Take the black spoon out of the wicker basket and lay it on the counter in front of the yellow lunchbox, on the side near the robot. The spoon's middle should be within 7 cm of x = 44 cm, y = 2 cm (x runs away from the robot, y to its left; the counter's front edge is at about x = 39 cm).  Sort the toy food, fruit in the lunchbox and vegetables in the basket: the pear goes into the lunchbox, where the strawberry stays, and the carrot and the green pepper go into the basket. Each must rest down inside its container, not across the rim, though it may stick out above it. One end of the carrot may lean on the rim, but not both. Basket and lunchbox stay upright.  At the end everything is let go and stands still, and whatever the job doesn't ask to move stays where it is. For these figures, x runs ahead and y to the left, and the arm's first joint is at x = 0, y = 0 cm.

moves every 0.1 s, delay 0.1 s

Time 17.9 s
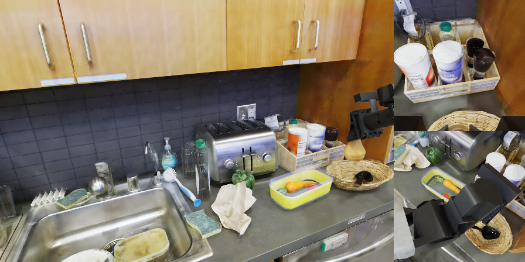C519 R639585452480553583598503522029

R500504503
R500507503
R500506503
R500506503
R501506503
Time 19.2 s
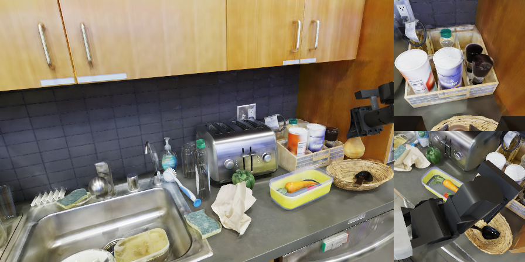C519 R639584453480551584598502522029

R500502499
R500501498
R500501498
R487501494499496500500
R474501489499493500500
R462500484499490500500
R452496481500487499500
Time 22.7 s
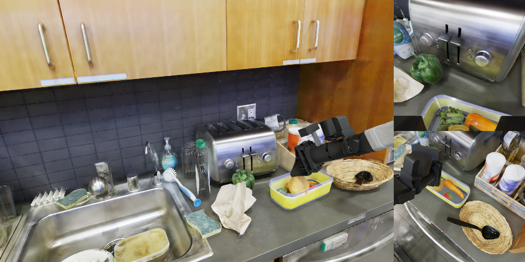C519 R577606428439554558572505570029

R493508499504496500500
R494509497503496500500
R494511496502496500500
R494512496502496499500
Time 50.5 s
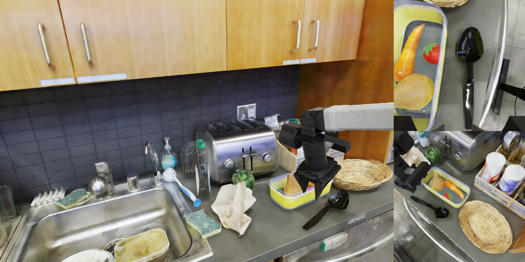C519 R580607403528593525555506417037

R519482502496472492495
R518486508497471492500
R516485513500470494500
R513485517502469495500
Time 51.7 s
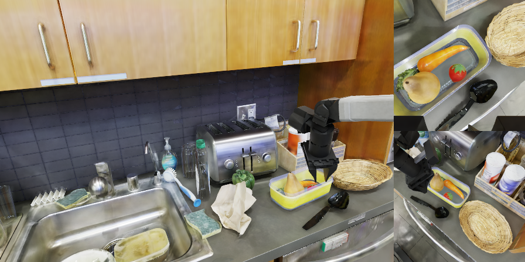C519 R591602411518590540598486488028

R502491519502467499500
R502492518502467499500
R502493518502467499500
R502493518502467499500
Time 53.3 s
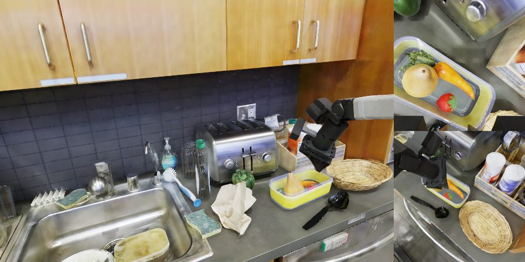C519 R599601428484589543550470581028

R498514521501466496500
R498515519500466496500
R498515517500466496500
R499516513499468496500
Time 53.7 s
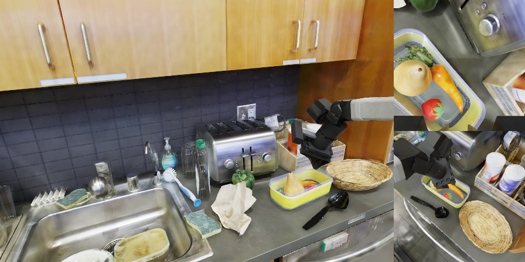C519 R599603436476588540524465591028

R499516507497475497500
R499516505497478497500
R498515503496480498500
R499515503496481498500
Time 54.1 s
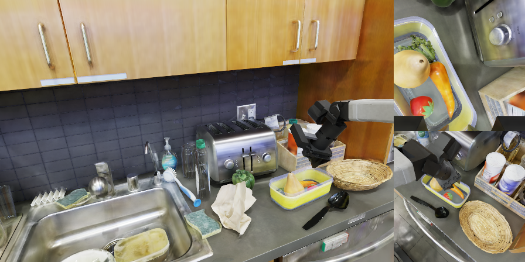C519 R600604440472589536501463593028

R500515503496483499500
R502517502496484499500
R502517501496484499500
R500516500496487499500
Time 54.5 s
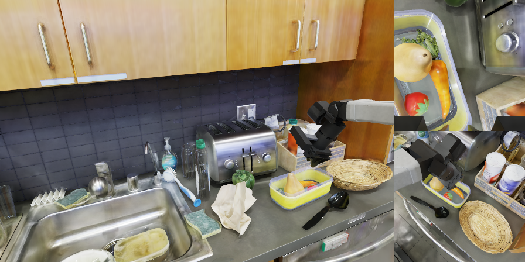C519 R600605443469589533487462592028

R499514498496490500500
R499513496495493501500
R499512495495495502500
R499511496496496502500
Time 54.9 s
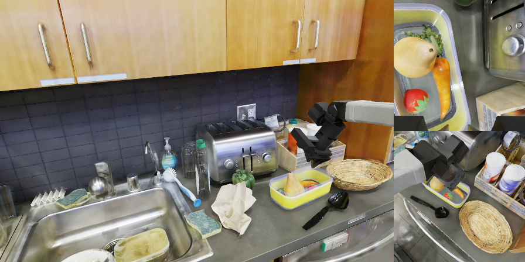C519 R600606444469590530480462590028

R499512496496497502500
R500511497496498502500
R500509498497499501500
R500505499
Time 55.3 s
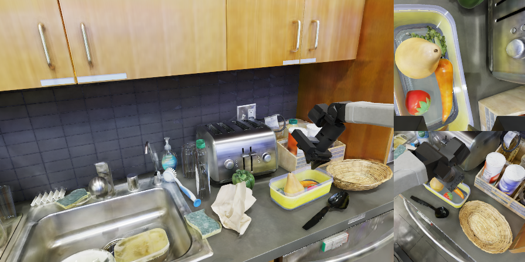C519 R600609443467591526478465591028

hold
R499495501
R499495502
R499495502
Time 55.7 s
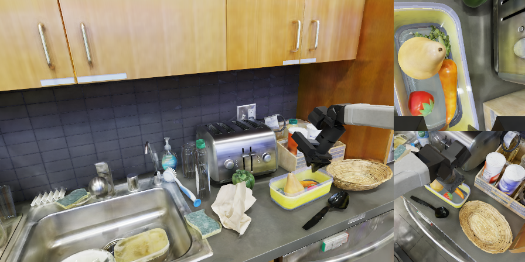C519 R600610442467591525478466592028

R500495502
R500495502
R500496501
R500496501
R500496501
R500496501
R498506502500500500500
R498516503499500500500
R496527504497500500500
R495537505496500500500
R495536505496500500500
R495537505496500500500
R494531505
R494526507499500501500
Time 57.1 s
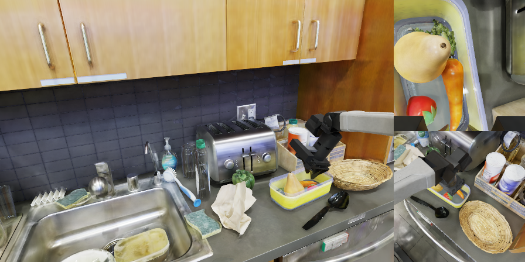C519 R600618443468592521477471593028

R494523507
R495524506498500501500
R494524504
R494523504
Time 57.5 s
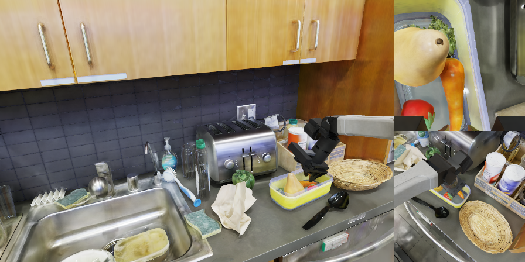C519 R600622444468592521477471593028

R495522501
R495523502498500501500
R495524502
R495523501497500501500
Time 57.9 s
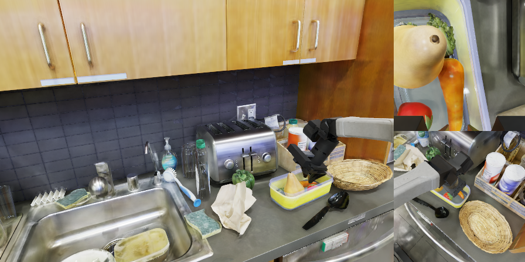C519 R600624444468592521477471593028

R496520502
R496516502
R496513500
R496513499
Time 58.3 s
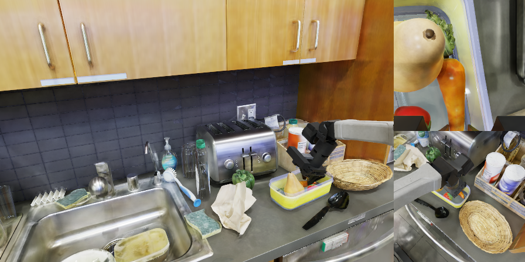C519 R599626445467592520477472593028

R496513499
R498512498
R499510498
R499505499
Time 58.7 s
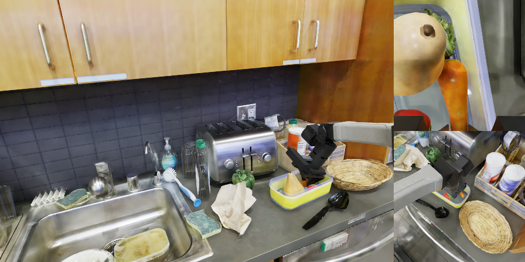C519 R599629445467593519477473594028

R499502500
hold
hold
hold
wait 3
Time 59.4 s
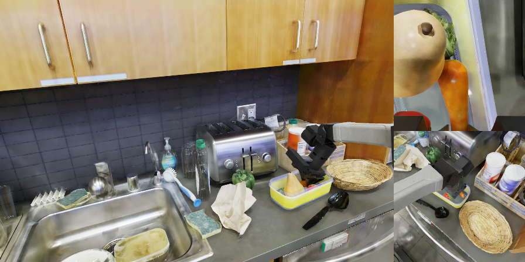C519 R599629445467592519477473594028

R500502499
R500502498
R501502498
R501502498
R501501498
R501501498499500499472
R500501498499500500472
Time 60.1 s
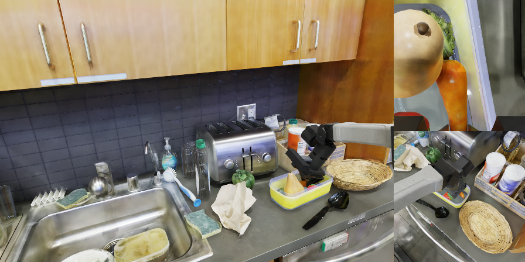C519 R599629445466592519478473594024

R500501498499500500481
R501501499499500500482
R501501498499500499483
R500501499499500500483
R501487499501500500490
R502473500503500501490
R504449501507500502490
R505425503511500503490
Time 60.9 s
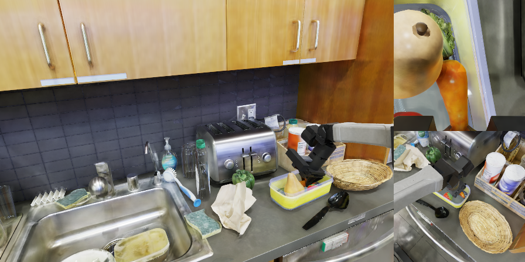C519 R599629445466592519478473594018

R505427503511500503490
R504409505515500504490
R504424504513500503490
R506420502514499503490
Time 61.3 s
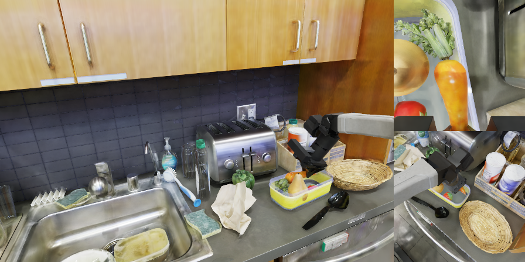C519 R598617446465590525478466591018

R507425501513499503490
R508426500513500503490
R508437500511500503490
R508448500509500502490
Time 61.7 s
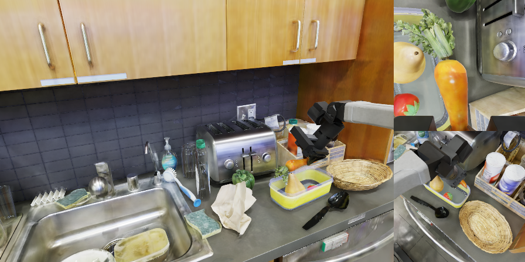C519 R598605447463587532479458589018

R508457500507500501490
R508463499506500501490
R507462500507500501490
R507463501507500501490
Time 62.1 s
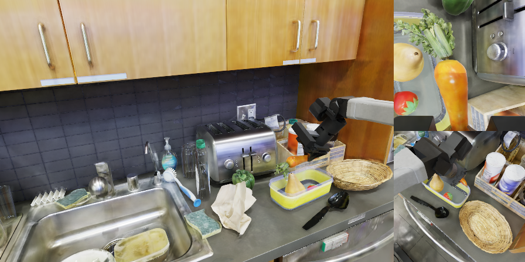C519 R599602447462587533479457588018

R506464501507499501490
R504469501506499501490
R501479501505499501490
R499492500
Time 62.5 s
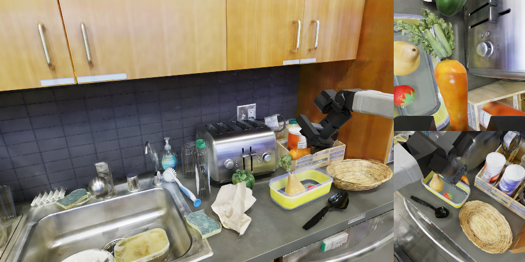C519 R601593447462584538480452586018

R498504499
R498512500
R499513500
R499513500
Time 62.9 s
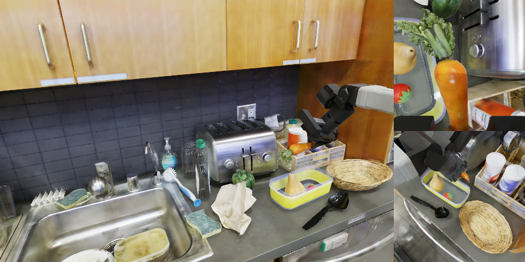C519 R601590447461583540480450584018

R499512500
R498509501
R498505503
R498502504
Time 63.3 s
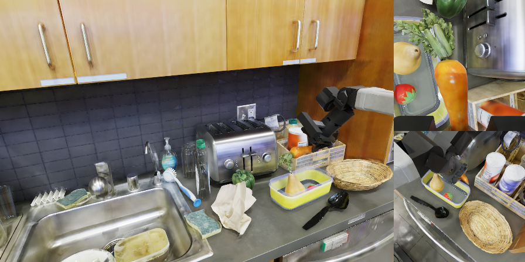C519 R601592446461584538480452586018

R498501504
R499501504
R499502502
R500503502
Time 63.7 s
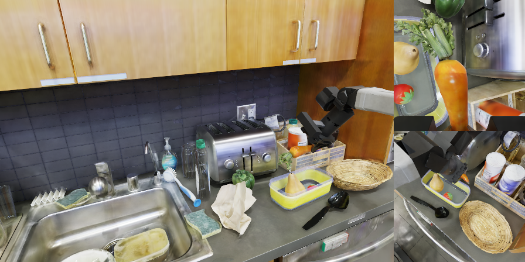C519 R601592447461584539480451585018

R499503501
R500503501
R500503501
R500503501
R500502500
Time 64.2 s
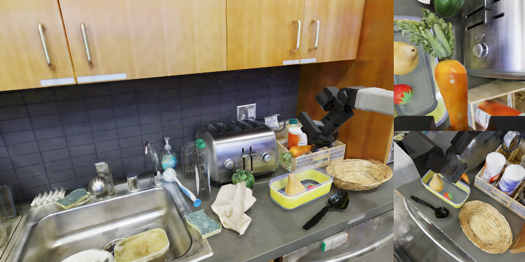C519 R601592447461584539480451585018

hold
R500498500
R500498500
R514496503501503498490
R528494507503505497490
R541493509504507495490
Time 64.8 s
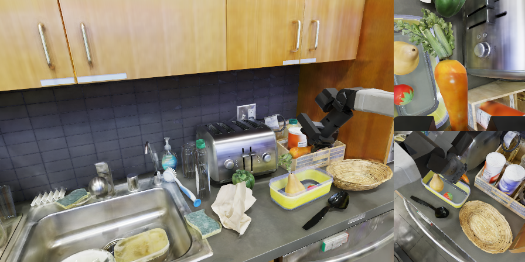C519 R601593447461584538480452585018

R553492510505509494490
R558492509505510492490
R546491503504508493490
R543485502505507492490
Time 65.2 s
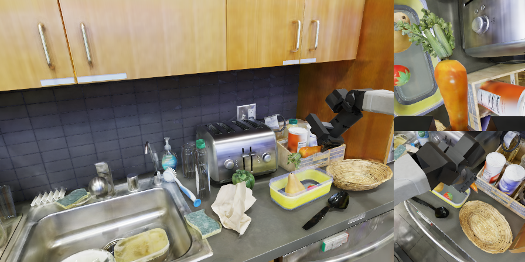C519 R614595451466584542486451586018

R544482501506506492490
R549479500506507492490
R545478499506507493490
R549477499506507492490
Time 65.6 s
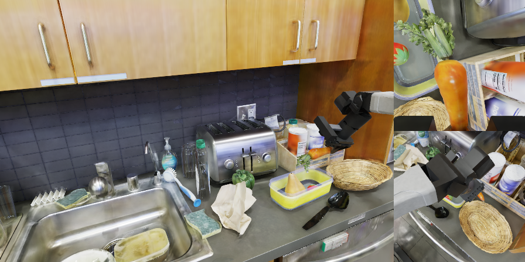C519 R624597452472585544488452587018

R550477498505507492490
R552478497505507492490
R544479496504506492490
R545481495504506492490
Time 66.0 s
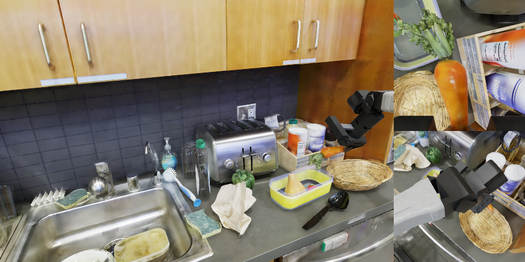C519 R640597453479586547492451587018

R546482494503506492490
R550484494503506492490
R544485494502505492490
R543494495502505492490
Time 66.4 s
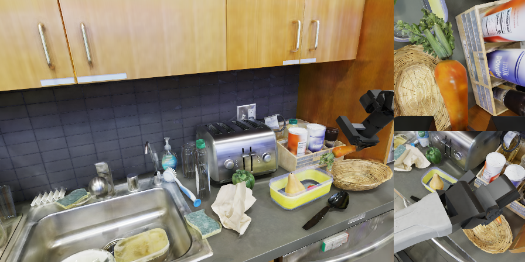C519 R650597453483586548495450587018

R540504496501505492490
R540514497500505493490
R533514496499504493490
R527523497499503494490
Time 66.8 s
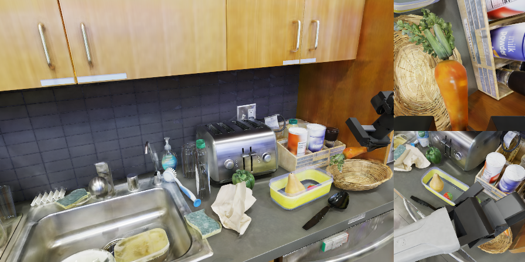C519 R660599453488586550496449586018

R519532498498502495490
R514539497496501496490
R513536498497501496490
R513530499498502496490
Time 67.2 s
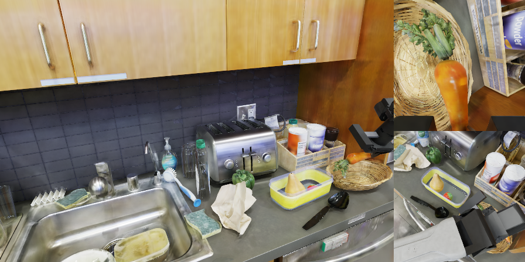C519 R664606454490586550496450586018

R513527497497502497490
R513524497497502497490
R512522496497502497490
R511521495497502497490
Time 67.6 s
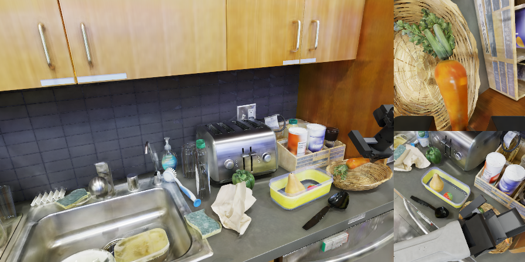C519 R665611454490586549496450587018

R510521494497502497490
R510522493497502497490
R510524493496502497490
R510521493496502497490
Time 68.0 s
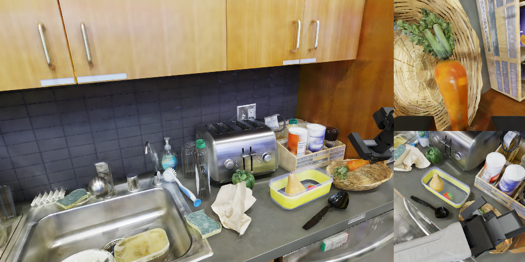C519 R665613455490586550496450586018

R510518493496502497490
R509515492496502497490
R509513492497501497490
R509513492497501497490
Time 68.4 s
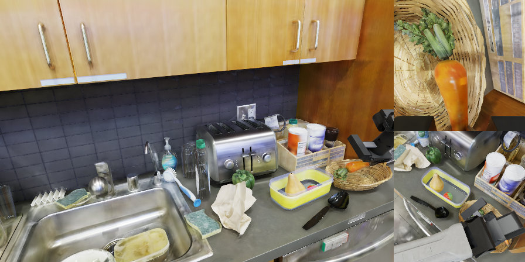C519 R666615455490586550496450587018

R508513492496502497490
R507510492496502497490
R505506495498501498490
R503505496
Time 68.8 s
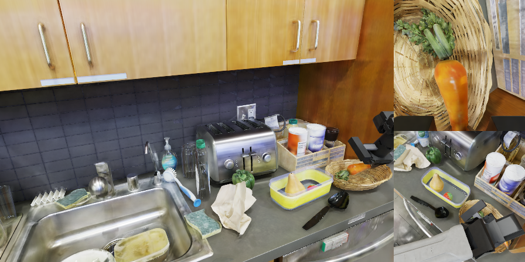C519 R667617454492587549496451587018

R502505496
R501504496
R501504496
R501504496
R501504496
R501504496
R501504496
R501504496
R501503496
R501503496
R500503496
R500503496
R500503496
R500503496
R500503496
R499503496
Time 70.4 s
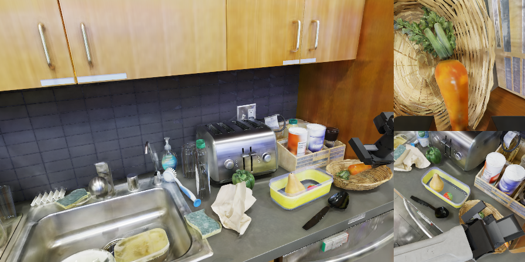C519 R668617454493587549496451587017

R499503496
R499503496498500500520
R499502496498500500520
R499503496498500500519
R497495503
R496487511505499500500
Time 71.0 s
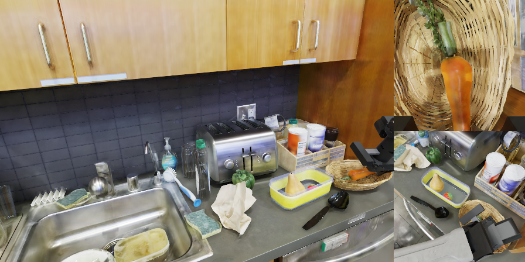C519 R669621450494590543497457590038

R496486512505499500500
R496487512505499500500
R497473512505499500500
R498463510504500500500
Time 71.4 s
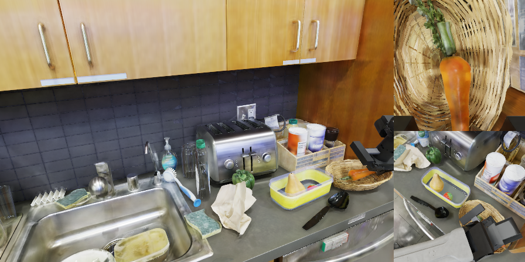C519 R669620451494590544497456590037

R497447505504500501500
R495438500504500501500
R480453491501503505537
R466466485499505509537
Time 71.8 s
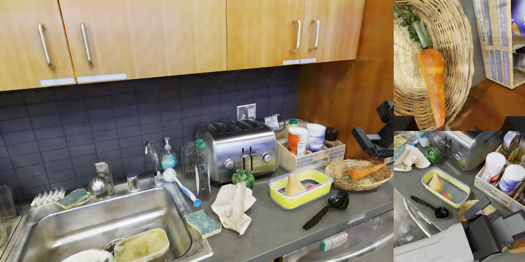C519 R670605455495586550496450586043

R453475480498507513524
R458475483500506511500
R458474483501507513500
R459473484502509514500
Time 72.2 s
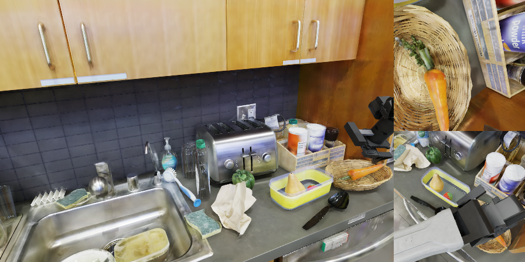C519 R659603452491588547503453588075

R454475483502511516500
R461476488503509514500
R456475491504508515500
R454474492505509517500
